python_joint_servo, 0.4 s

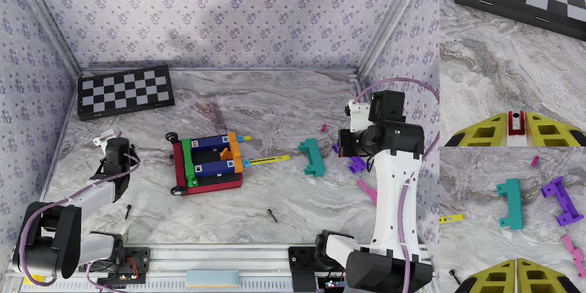R joints -12 65 79 -76 -7 -11, 242 -334 257, 47 2 -88, 2 -100 -1, 0. L joints -9 72 22 12 -20 -29, 329 320 76, 77 25 -58, 43 -88 19, 11. Camera -170 -2 953, 50 0 -86, 0 -100 0
right.servo_j([-0.201, 1.136, 1.371, -1.328, -0.116, -0.194])
right.gripper.move(0.000)
left.servo_j([-0.155, 1.261, 0.389, 0.210, -0.354, -0.509])
left.gripper.move(0.011)

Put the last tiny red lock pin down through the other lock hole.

left.servo_j([-0.158, 1.203, 0.654, -0.405, -0.004, -1.083])
left.gripper.move(0.000)
